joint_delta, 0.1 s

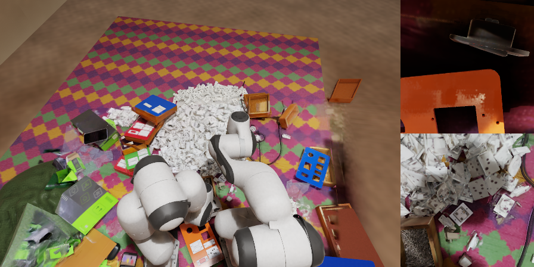R joints -1 -37 0 -158 0 120 45, 331 -198 314, -1 0 -100, -2 -100 0, 77. L joints -52 5 -18 -172 -46 164 8, 92 -27 54, -26 6 -96, 20 -97 -11, 47. Camera -188 -7 1265, 56 -4 -82, -9 -100 -1

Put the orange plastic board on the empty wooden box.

L499537463524375544542499
